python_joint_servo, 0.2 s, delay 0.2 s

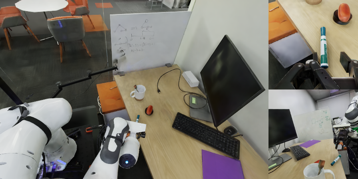R joints -86 69 46 -152 -16 186 79, 427 47 72, 39 68 -63, 87 -49 1, 48. Camera 230 -324 892, 27 62 -74, 95 -31 8
arm.servo_j([-1.508, 1.204, 0.810, -2.646, -0.282, 3.240, 1.374])
arm.gripper.move(0.048)

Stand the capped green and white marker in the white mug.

arm.servo_j([-1.455, 1.361, 0.730, -2.572, -0.284, 3.341, 1.314])
